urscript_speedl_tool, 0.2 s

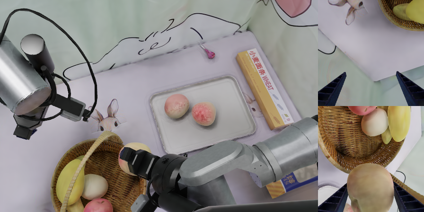R -63 717 153, -53 80 28, -76 -60 25, 74. L -288 659 263, -15 98 14, -26 9 -96, 94. Camera 866, 0 92 39, 100 0 0

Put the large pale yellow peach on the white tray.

speedl(in_tool([-0.110, -0.071, -0.049, 0.10, -0.07, 0.10]), a=5) # right
rq_move(174) # right
speedl(in_tool([0.000, 0.000, 0.000, 0.00, 0.00, 0.00]), a=5) # left
rq_move(24) # left
